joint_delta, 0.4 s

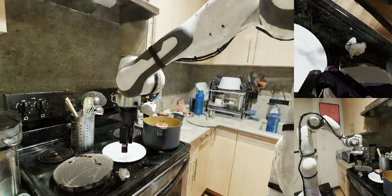R joints 1 -2 -3 -130 0 128 -31, 509 -12 133, -1 0 -100, -48 87 1, 79. Camera 86 464 441, 57 -80 -17, -81 -59 6

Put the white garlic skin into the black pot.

R503522503507504519485499
